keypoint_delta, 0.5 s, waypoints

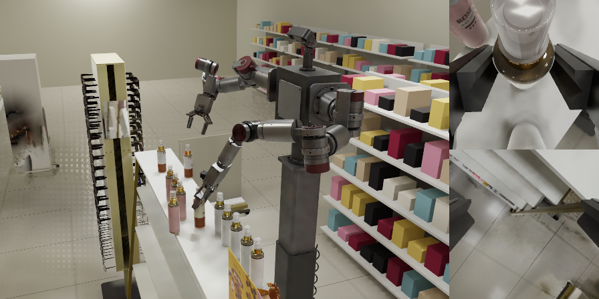R -155 714 2224, -30 95 -12, -83 -20 52, 82. L -93 747 1462, -42 87 25, 51 0 86, 40. Camera 848, 0 34 94, 100 0 0

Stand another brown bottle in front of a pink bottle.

R500500500 L500497500509500517490500482
